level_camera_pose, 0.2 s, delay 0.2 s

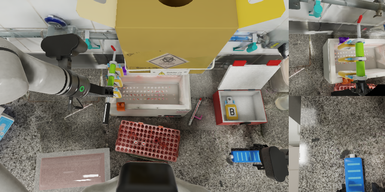R 454 777 -24, -11 99 0, -1 0 100, 61. L -111 541 169, 31 94 16, 95 -30 -9, 8. Camera 845, 0 96 29, 100 0 0
R614694244489599500499500600061 L472635292531594516595470491008

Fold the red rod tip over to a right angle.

R613694244489599500499500600062 L477646294530594517595470499000
